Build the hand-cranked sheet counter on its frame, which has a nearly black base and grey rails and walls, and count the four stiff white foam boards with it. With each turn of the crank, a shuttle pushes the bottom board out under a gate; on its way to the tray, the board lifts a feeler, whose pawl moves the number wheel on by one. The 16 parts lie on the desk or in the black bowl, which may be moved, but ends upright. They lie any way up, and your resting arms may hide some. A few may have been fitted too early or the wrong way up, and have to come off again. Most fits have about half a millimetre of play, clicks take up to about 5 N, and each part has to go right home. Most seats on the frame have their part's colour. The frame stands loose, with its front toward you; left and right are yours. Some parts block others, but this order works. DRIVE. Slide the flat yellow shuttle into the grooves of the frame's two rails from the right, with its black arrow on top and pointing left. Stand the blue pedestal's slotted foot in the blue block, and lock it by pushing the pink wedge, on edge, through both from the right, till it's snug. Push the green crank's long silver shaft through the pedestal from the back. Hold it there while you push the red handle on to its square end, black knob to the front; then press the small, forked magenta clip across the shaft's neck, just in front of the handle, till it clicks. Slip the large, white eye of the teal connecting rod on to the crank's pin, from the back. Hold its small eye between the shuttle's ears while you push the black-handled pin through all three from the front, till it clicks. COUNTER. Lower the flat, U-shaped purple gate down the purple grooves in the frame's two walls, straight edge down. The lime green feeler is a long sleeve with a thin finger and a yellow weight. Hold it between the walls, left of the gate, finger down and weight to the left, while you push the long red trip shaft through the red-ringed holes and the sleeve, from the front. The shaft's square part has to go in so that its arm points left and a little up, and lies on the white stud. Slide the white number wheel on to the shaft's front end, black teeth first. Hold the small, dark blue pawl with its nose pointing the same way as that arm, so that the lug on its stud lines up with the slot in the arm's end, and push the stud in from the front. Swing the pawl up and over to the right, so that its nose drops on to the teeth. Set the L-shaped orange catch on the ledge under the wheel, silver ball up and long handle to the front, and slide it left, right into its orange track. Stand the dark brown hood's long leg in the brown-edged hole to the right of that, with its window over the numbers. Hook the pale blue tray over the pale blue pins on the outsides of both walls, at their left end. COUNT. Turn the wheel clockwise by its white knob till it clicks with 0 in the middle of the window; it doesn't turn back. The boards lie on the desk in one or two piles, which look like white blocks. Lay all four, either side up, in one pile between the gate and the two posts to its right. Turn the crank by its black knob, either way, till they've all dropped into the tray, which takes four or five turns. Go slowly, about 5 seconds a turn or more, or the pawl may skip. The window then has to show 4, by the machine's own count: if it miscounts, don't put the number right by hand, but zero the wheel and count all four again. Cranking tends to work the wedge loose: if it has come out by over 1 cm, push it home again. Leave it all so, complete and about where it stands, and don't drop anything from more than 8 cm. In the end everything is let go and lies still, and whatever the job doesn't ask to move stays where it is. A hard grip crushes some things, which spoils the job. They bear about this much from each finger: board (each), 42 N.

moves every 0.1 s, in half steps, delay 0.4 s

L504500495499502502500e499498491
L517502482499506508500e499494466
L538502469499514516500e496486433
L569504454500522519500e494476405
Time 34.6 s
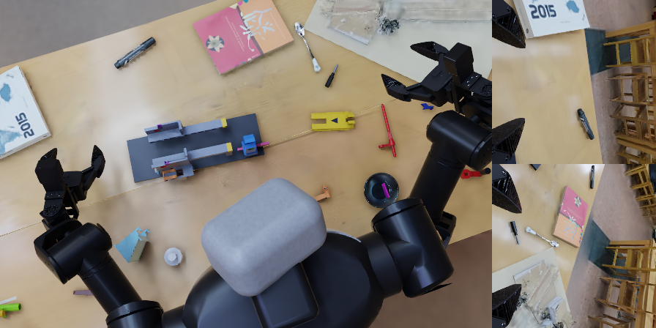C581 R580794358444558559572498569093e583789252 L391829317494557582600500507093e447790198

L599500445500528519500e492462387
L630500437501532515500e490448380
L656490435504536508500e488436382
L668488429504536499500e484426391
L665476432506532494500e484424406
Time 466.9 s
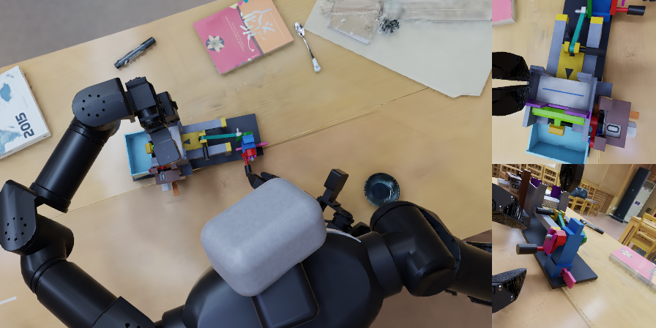C581 R501836298430542558558581511052e616768234 L450821328506600507406508466003e404746255

R496504507 L498518489
R493502508 L498516489
R494502506 L498516489
R494504506 L498518489
R494504504 L498518489
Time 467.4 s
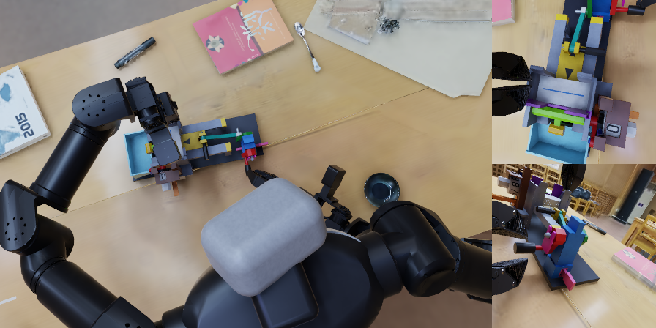C581 R500837299429541557557581513027e615769235 L450821328506600507406508466003e404746255

R494504506 L498516489
R496502505 L498516489
R496502505 L498518489
R494504504 L498518489
R494504506 L498516489
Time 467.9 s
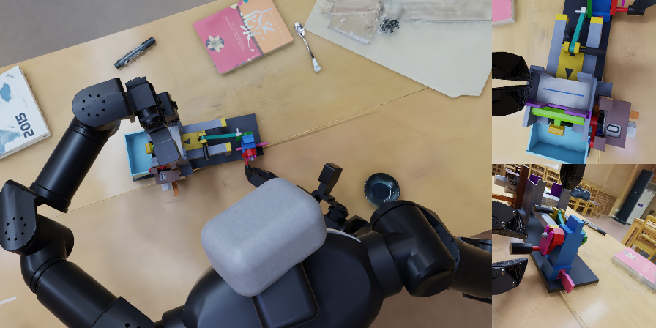C581 R498838301429541557557581513027e614770235 L450821328506600507406508466003e404746255

R496502505 L498516489
R499500502500500500473 L498518489
R500502500498500499473 L498518489
R500502500498500499482 L498516489
R500500500500500500485 L498516489
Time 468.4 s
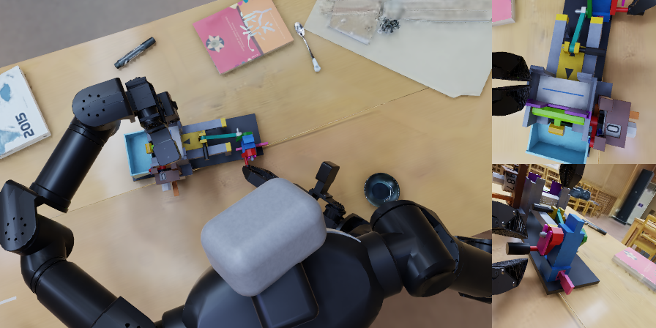C581 R497839302429541557557581513027e613772236 L450821328506600507406508466003e404746255

R501500498500500500485 L498518489
R501500498500500500485 L498518489
R500500500 L498516489
L498516489
L498518489
L498518489
L498516489
L498516489
L498518489
L498518489
L498516489
L498516489
L498518489
L498518489
L498516489
R506506502 L498516489
R511510504 L498518489
R519510506 L498518489
R523508506 L498516489
R525506507 L498516489
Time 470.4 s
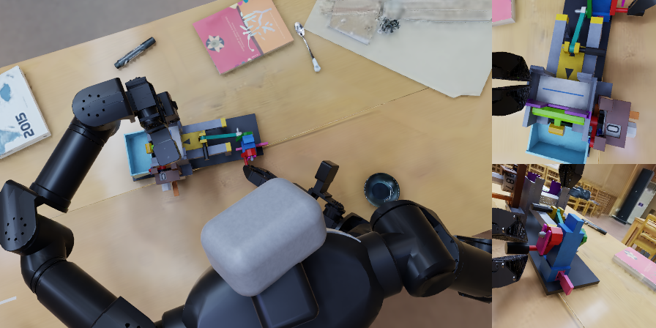C581 R496839302429541557557581513016e613772236 L450821328506600507406508466003e404746255

R525502507 L498518489
R525498508 L498518489
R523496508 L498516489
R521492507 L498516489
R520490509 L498518489
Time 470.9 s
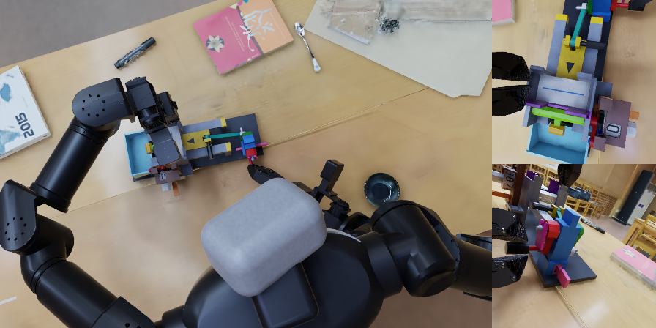C581 R500840303428541557557581513016e615770237 L450821328506600507406508466003e404746255

R516486508 L498518489
R514484507 L498516489
R513482506 L498516489
R510480508 L498518489
R508478507 L498518489
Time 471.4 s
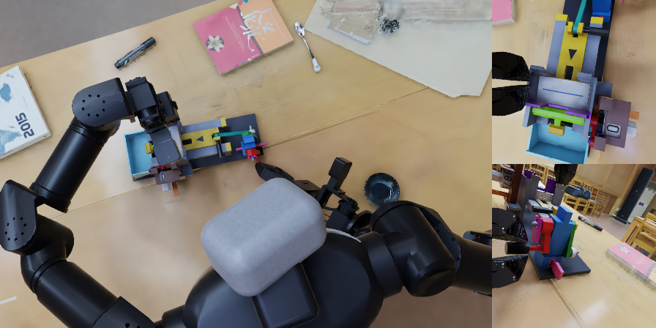C581 R505839304429542556557581512016e618767238 L450821328506600507406508466003e404746255

R506476506 L498516489
R502474505 L498516489
R501474504 L498518489
R499472504 L498518489
R497472503 L498516489
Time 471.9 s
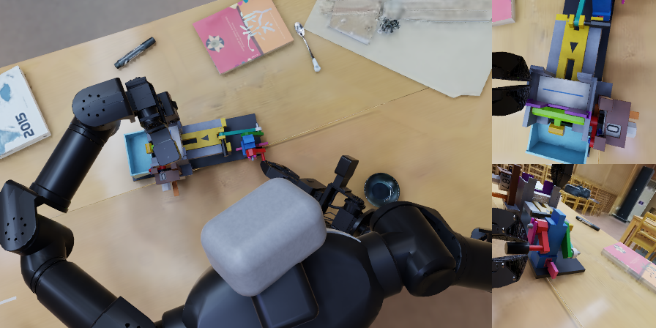C581 R508836304429542557558581512016e621764239 L450821328506600507406508466003e404746255

R495470502 L498516489
R491470501 L498518489
R489470501 L498518489
R487470500 L498516489
R485470499 L498516489
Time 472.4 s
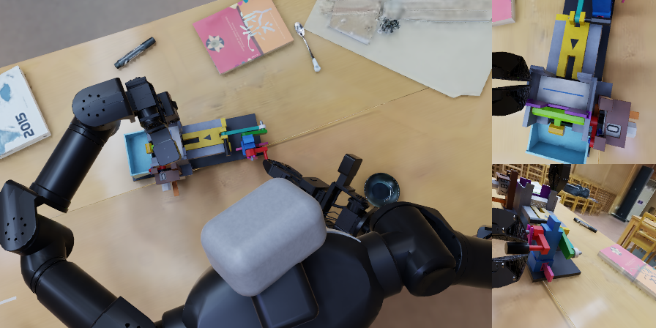C581 R509832305430543557558580511016e623761240 L450821328506600507406508466003e404746255

R482470498 L498518489
R480472497 L498518489
R479474495 L498516489
R475476493 L498516489
R473478493 L498518489
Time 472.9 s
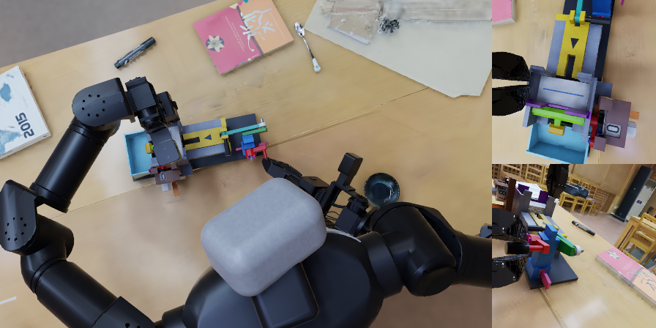C581 R508827305430543557559580511016e624760241 L450821328506600507406508466003e404746255

R473482493 L498518489
R473486493 L498516489
R473490493 L498516489
R475492493 L498518489
R477496494 L498518489
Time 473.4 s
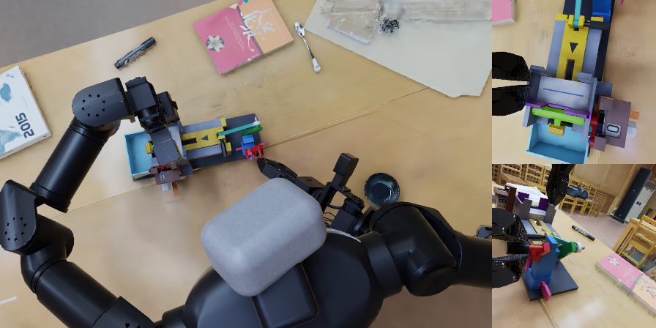C581 R505823304430542558558580512016e623761240 L450821328506600507406508466003e404746255

R475498493 L498516489
R475502492 L498516489
R477506492 L498518489
R477510492 L498518489
R480512491 L498516489
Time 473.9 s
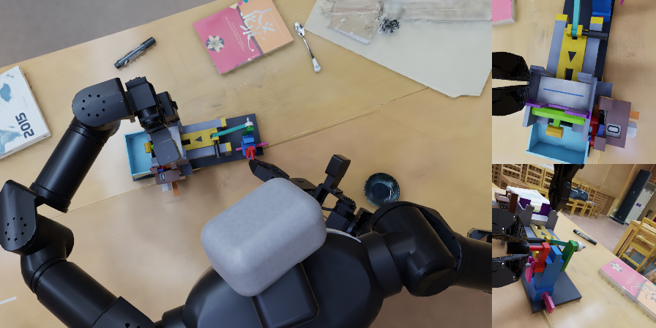C581 R499822303430542558558581512016e621764239 L450821328506600507406508466003e404746255

R484514492 L498516489
R484516492 L498518489
R486518493 L498518489
R489520494 L498516489
R492522493 L498516489
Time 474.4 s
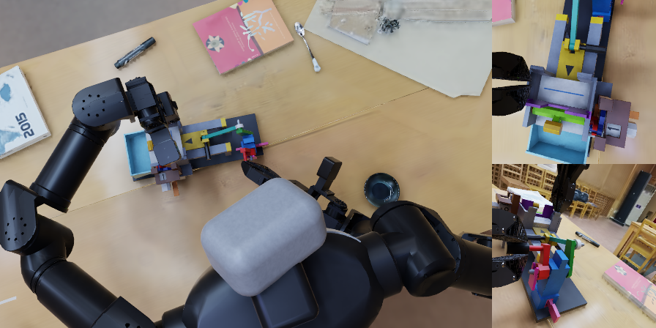C581 R495823302429541558557581512015e617768237 L450821328506600507406508466003e404746255

R494524494 L498518489
R496524494 L498518489
R498526495 L498516489
R499528496 L498516489
R501530496 L498518489
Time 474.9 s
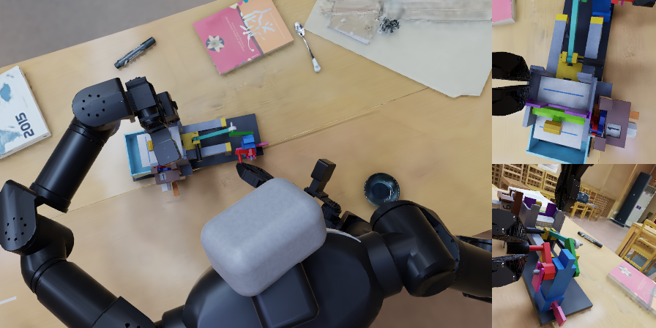C581 R492826302429540558556581513015e614771236 L450821328506600507406508466003e404746255

R503530497 L498518489
R505528498 L498516489
R506520500 L498516489
R506520500 L498518489
R508520501 L498518489
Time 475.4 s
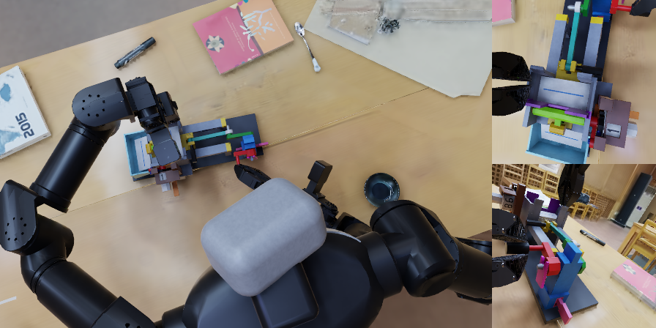C581 R491831301428540557556582513015e612772235 L450821328506600507406508466003e404746255

R508518501 L498516489
R508516501 L498516489
R508516503 L498518489
R508514503 L498518489
R508512503 L498516489
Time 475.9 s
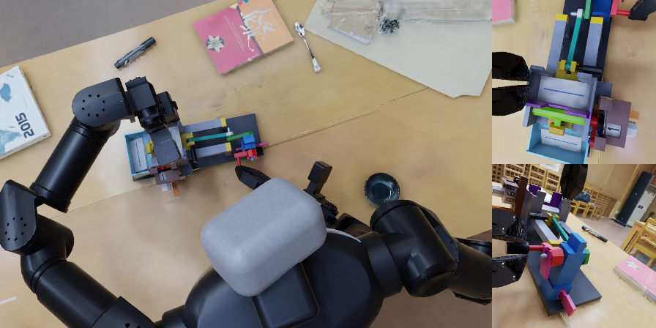C581 R491834301428540557557581513015e611773235 L450821328506600507406508466003e404746255

R508510503 L498516489
R509510503 L498518489
R509510503 L498518489
R511510504 L498516489
R509508503 L498516489
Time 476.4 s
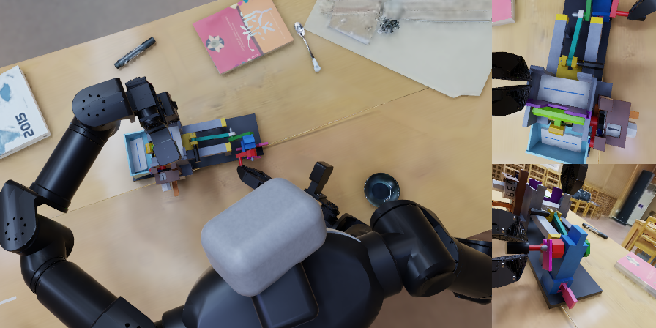C581 R493837301429541557557581513015e611773235 L450821328506600507406508466003e404746255

R511508504 L498518489
R511508504 L498518489
R513508505 L498516489
R513506505 L498516489
R511504504 L498518489
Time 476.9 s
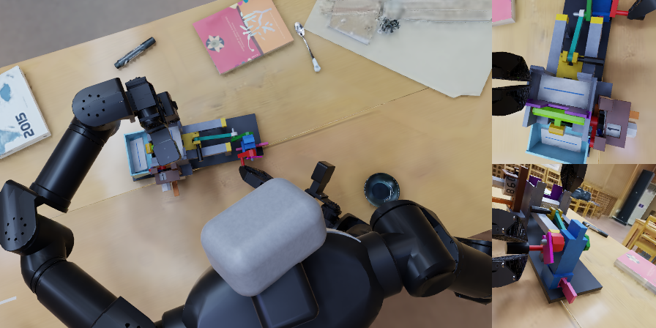C581 R494838302429541557557581513015e611773235 L450821328506600507406508466003e404746255

R508504503 L498518489
R505502504 L498516489
R503500503 L498516489
L498518489
L498518489
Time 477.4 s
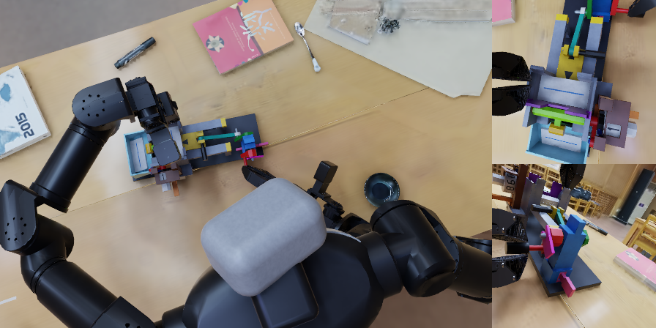C581 R496839302429541557557581513015e612772236 L450821328506600507406508466003e404746255

L498516489
L498516489
L498518489
L498518489
L498516489
L498516489
L498518489
L498518489
R506504502 L498516489
R513508505 L498516489
R519508506 L498518489
R523506508 L498518489
R523502508 L498516489
R523500508 L498516489
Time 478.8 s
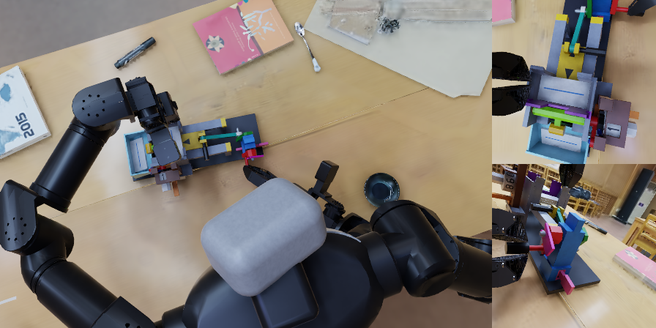C581 R497840302429541557557581513015e613772236 L450821328506600507406508466003e404746255

R521496507 L498518489
R521494507 L498518489
R519492506 L498516489
R517490506 L498516489
R514486507 L498518489
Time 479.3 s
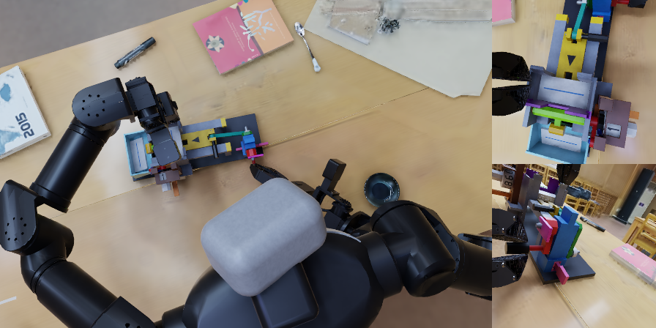C581 R501840303429542557557581512015e615769237 L450821328506600507406508466003e404746255

R513484506 L498518489
R511482506 L498516489
R509482505 L498516489
R507480504 L498518489
R505480504 L498518489
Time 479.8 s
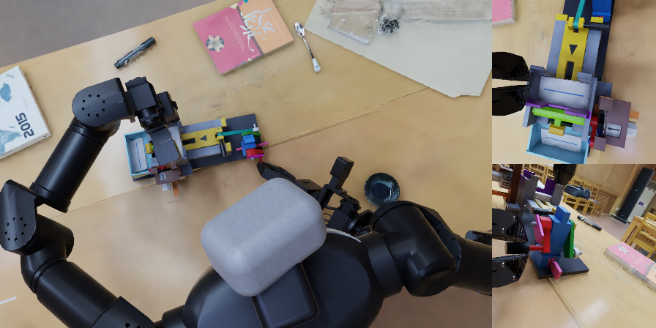C581 R505838304429542557558581512015e619766238 L450821328506600507406508466003e404746255

R503478503 L498516489
R501478503 L498516489
R499476502 L498518489
R499476502 L498518489
R497476501 L498516489
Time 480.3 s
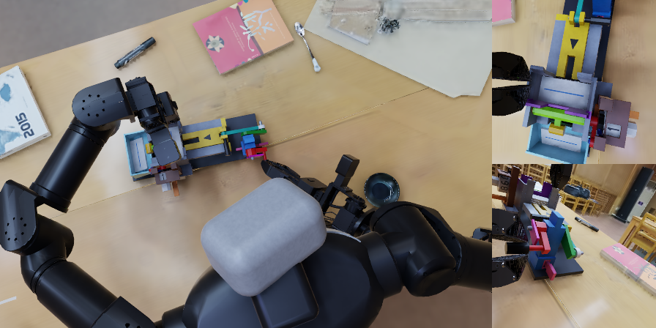C581 R508834305429542557558581512015e622763239 L450821328506600507406508466003e404746255

R496476501 L498516489
R492476499 L498518489
R490476499 L498518489
R488478498 L498516489
R488478498 L498516489
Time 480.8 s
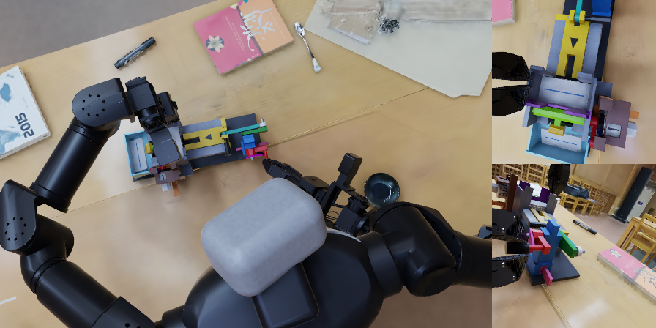C581 R508830305429542557558581512015e624761240 L450821328506600507406508466003e404746255

R486478497 L498518489
R482478496 L498518489
R479480495 L498516489
R476480496 L498516489
R476482496 L498518489
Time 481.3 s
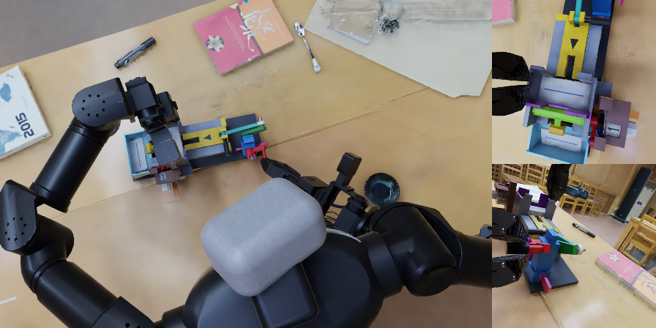C581 R507826304430543557558581511015e624760240 L450821328506600507406508466003e404746255

R474484495 L498518489
R473488493 L498516489
R471490492 L498516489
R473494493 L498518489
R473498493 L498518489
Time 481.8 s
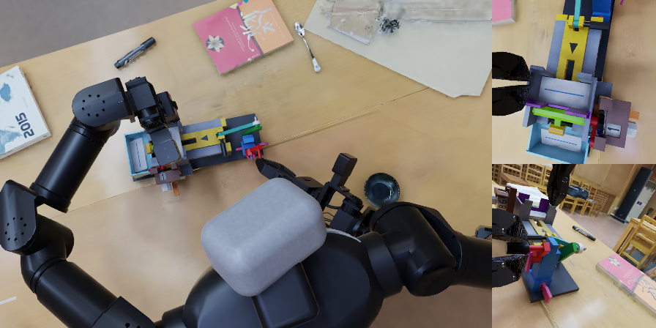C581 R504823304430543557558580511015e623761240 L450821328506600507406508466003e404746255

R475502492 L498516489
R475504492 L498516489
R475508492 L498518489
R476512490 L498518489
R480516491 L498516489
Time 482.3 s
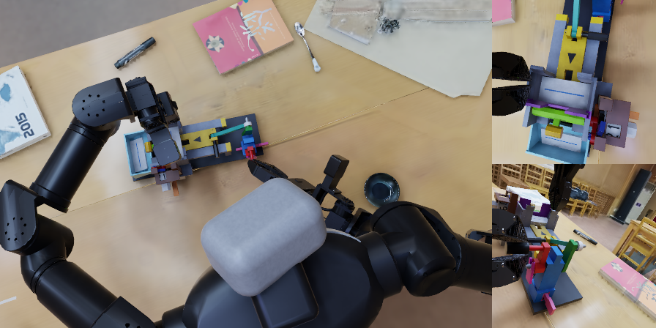C581 R499822303430542558558581512015e620765238 L450821328506600507406508466003e404746255

R484518492 L498516489
R486520491 L498518489
R488522492 L498518489
R490524492 L498516489
R492526493 L498516489
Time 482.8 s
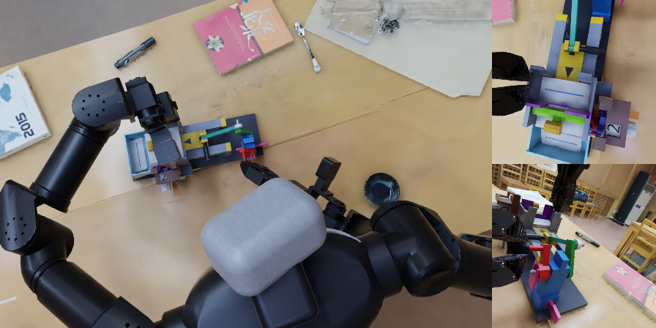C581 R494824302429541558557581512015e616768236 L450821328506600507406508466003e404746255

R494528494 L498518489
R496530492 L498518489
R498530493 L498516489
R501532496 L498516489
R503532497 L498518489
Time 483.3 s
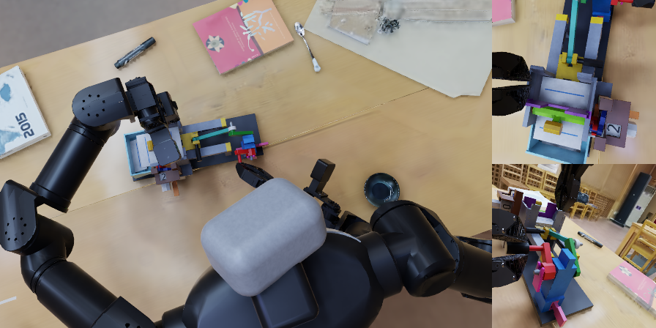C581 R492826302429540558556582513015e614771236 L450821328506600507406508466003e404746255

R506530496 L498518489
R504522495 L498516489
R505522498 L498516489
R507522498 L498518489
R507520498 L498518489
